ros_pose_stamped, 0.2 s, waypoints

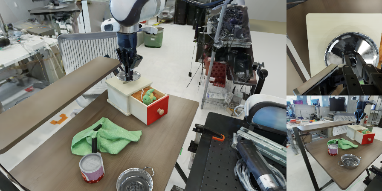R 676 -171 162, 1 -3 -100, -95 31 -2, 17. Camera 290 433 528, 39 -73 -56, -88 -47 0
pose: {position: {x: 0.6762, y: -0.1713, z: 0.1616}, orientation: {x: 0.587, y: -0.809, z: 0.014, w: 0.002}}
gripper: {position: 0.0170}

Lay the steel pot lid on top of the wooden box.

pose: {position: {x: 0.6874, y: -0.1768, z: 0.1541}, orientation: {x: 0.618, y: -0.786, z: -0.003, w: 0.001}}
gripper: {position: 0.0000}
